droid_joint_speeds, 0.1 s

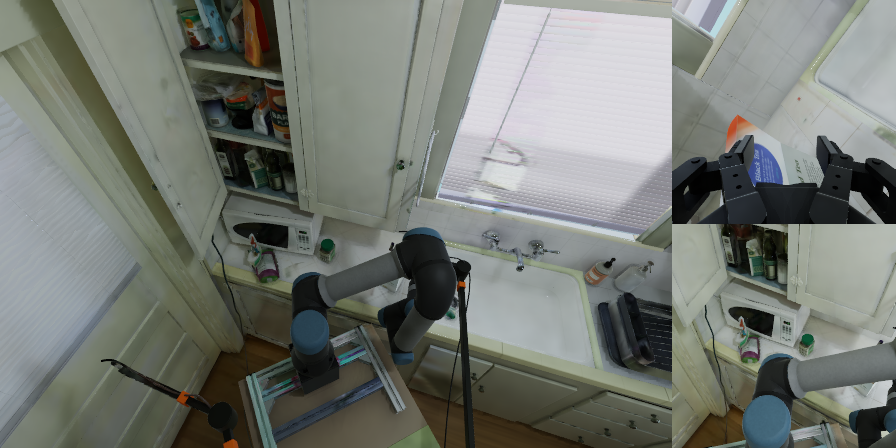R joints -289 -31 128 -226 -33 8, 161 -565 204, 68 -60 -43, -65 -21 -73, 56. Camera -411 96 1433, 60 -27 -75, -41 -91 0

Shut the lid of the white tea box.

[0.09, -0.01, 0.05, -0.10, -0.11, 0.05, 0.57]
